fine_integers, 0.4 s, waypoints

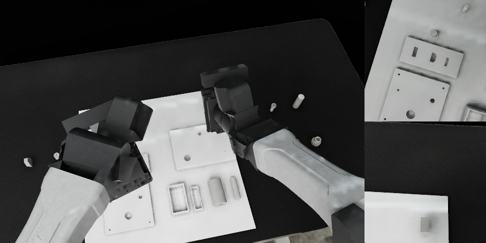R 487 -162 72, 77 3 -64, 4 -100 0, 31. L 330 66 158, 33 9 -94, 26 -97 0, 43. Camera 145 -1 763, 44 -10 -89, -22 -98 0
48723,-16205,7161,-28279,-480,-13239,3122,33039,6627,15834,-30220,-4018,-5333,4304

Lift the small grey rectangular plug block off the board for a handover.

48986,-16141,6072,-28512,-133,-13133,3093,33054,6635,15758,-30275,-3942,-5269,4186
